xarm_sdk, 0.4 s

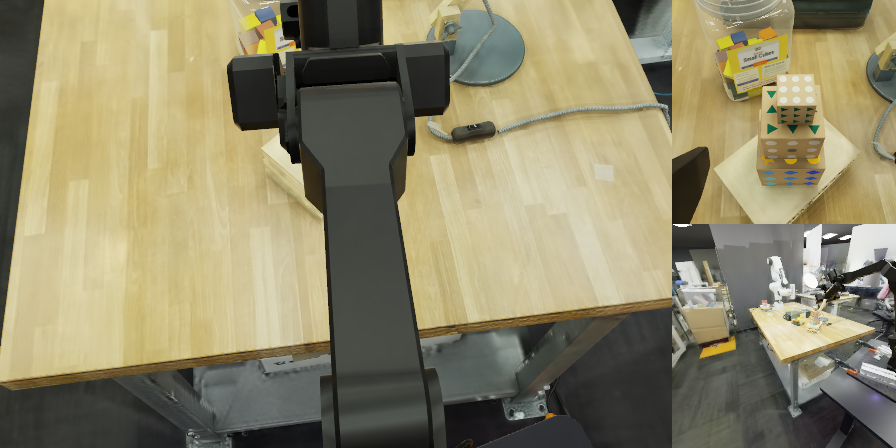R 522 -160 263, 73 -22 -65, -28 -96 0, 86. Camera 131 -24 743, 44 -14 -89, -35 -93 -3
arm.set_servo_cartesian([522.5, -159.7, 263.2, 179.8, -49.4, -16.2])
arm.set_gripper_position(847)

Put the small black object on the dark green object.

finish()
